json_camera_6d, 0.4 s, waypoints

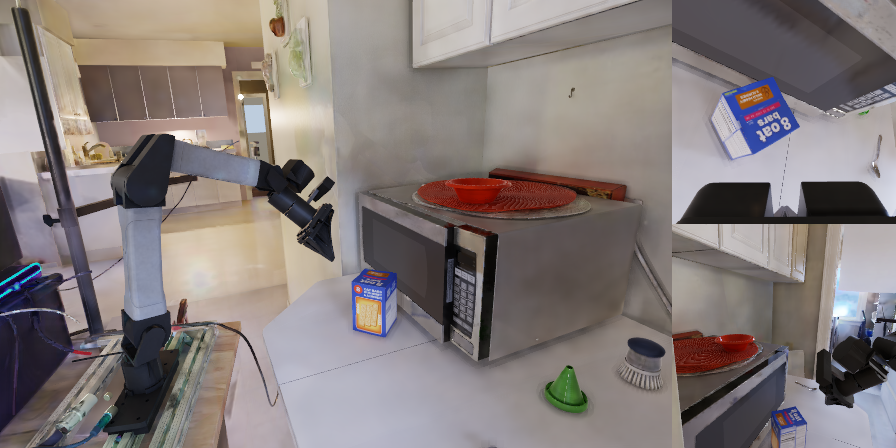R -15 77 836, 76 62 19, 44 -28 -86, 0. Camera 519, -5 -96 -27
{"arm": {"position": [-0.015, 0.077, 0.836], "rotation": [0.477, -0.736, 0.480, 0.436, -0.276, -0.857], "gripper": 0.000}}

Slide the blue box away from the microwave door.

{"arm": {"position": [-0.008, 0.094, 0.903], "rotation": [0.373, -0.581, 0.724, 0.516, -0.519, -0.682], "gripper": 0.000}}
